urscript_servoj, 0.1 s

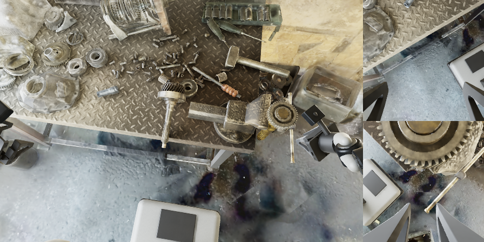R joints -64 80 -77 -97 50 23 -35, 406 -353 216, 30 33 -89, 70 -71 -3, 30. L joints -69 113 -85 -107 53 12 -41, 270 465 289, 44 -25 -86, -51 -86 -1, 88. Camera 124 -19 1000, 34 5 -94, 15 -99 0
servoj([-1.1125, 1.3961, -1.3379, -1.6937, 0.8758, 0.3969, -0.6185]) # right
rq_move(170) # right
servoj([-1.2075, 1.9767, -1.4801, -1.8756, 0.9200, 0.2070, -0.7098]) # left
rq_move(6) # left

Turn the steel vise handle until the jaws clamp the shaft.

servoj([-1.0499, 1.4379, -1.3798, -1.7224, 0.9837, 0.3176, -0.4428]) # right
rq_move(143) # right
rq_move(0) # left
